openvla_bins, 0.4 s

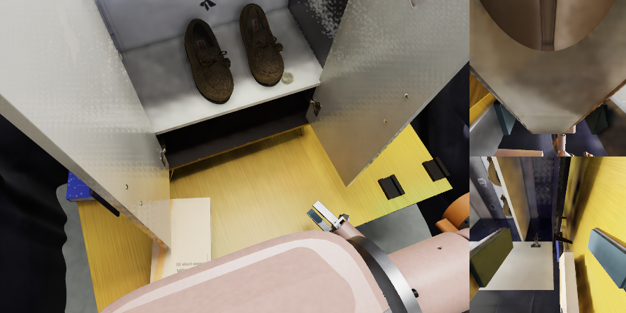R 229 153 968, -66 -68 31, 0 41 91, 76. L -151 353 970, 39 -83 40, 0 -44 -90, 43. Camera 1108, 0 -40 -91

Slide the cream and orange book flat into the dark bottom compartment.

128 128 128 128 128 128 250 179 94 112 129 133 138 0
